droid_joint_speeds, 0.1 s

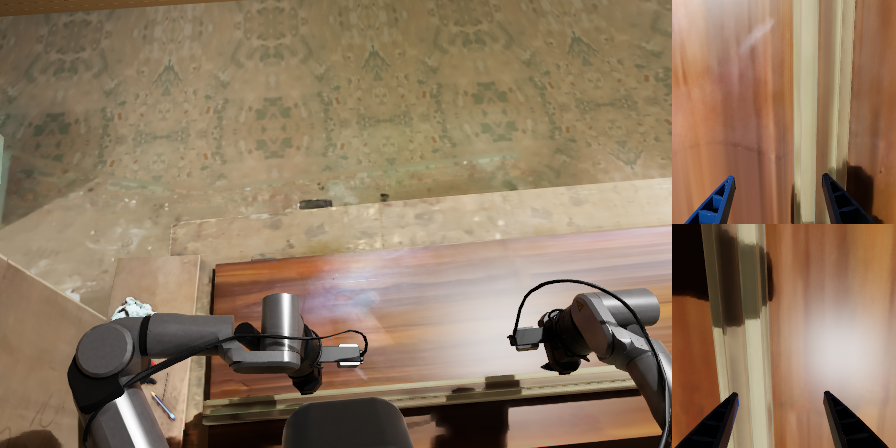R joints 57 -106 -49 -100 70 -73 3, 261 -478 193, -5 9 -99, 100 -1 -5, 53. L joints -94 50 -75 -121 -84 -73 -92, 261 23 196, -5 -17 -98, -100 0 5, 53. Camera 78 -26 1253, 45 -2 -89, -8 -100 -2

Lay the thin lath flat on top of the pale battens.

done
